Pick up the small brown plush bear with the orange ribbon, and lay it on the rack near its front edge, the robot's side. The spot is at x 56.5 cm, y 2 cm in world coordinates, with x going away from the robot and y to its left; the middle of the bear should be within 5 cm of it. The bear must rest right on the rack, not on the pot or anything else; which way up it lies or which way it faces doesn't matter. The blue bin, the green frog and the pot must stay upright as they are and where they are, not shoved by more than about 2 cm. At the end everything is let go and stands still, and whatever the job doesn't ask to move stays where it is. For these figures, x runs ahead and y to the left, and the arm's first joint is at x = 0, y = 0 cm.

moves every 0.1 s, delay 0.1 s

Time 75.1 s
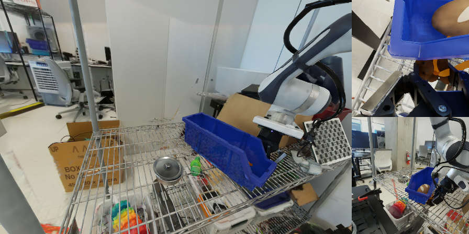C524 R586592346467588467429500571042e603451279

R500499499500501500530
R500499499500501500527
R500499499500501500518
R499499499500501500510
hold
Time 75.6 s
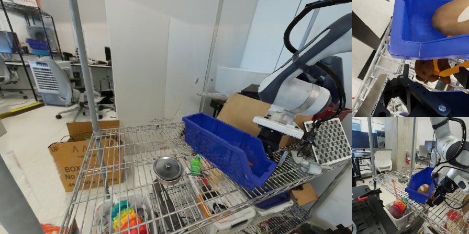C524 R586592346467588467429500571071e603451279

hold
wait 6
R503491504
R507485507
R516471513503504497500
R524460517505508494500
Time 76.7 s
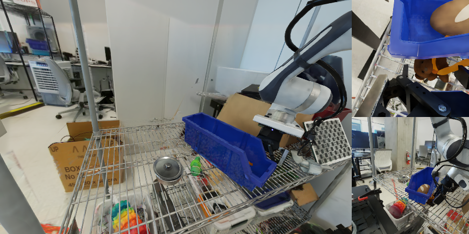C524 R586590347467589468430500572072e603449278

R529448517507509491500
R530442514509508489500
R523446507509505488513
R517453502509504487513
R510471497505502491510
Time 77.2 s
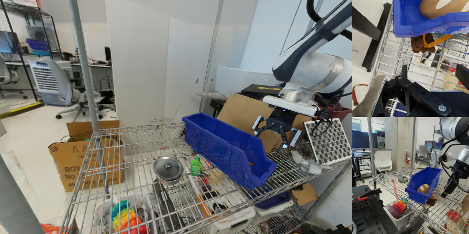C524 R596571355474594481438499579079e603438272

R506486495503501494500
R506497495501500496500
R507503497500499497500
R507503499
R506502501
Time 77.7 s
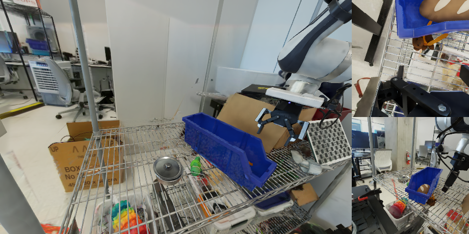C524 R596566354478596484440499580085e602431267

R504501502
R502501502
hold
hold
hold
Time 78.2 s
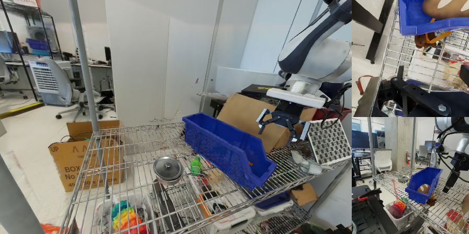C524 R598566354480597484439500579085e602431267

hold
R500501502
R500501502
hold
hold
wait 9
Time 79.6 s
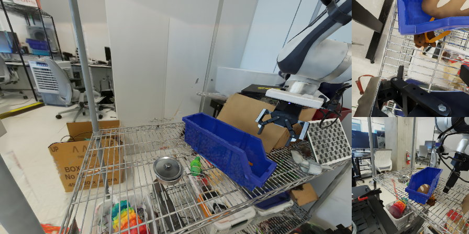C524 R597566354480597484439500579085e601432268

hold
hold
hold
hold
hold
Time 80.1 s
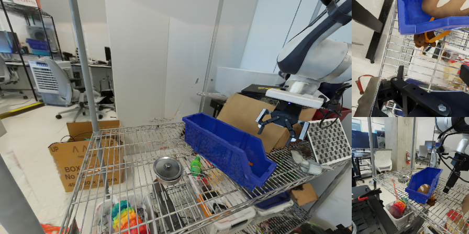C524 R598566355480597484439500579085e601432268

done
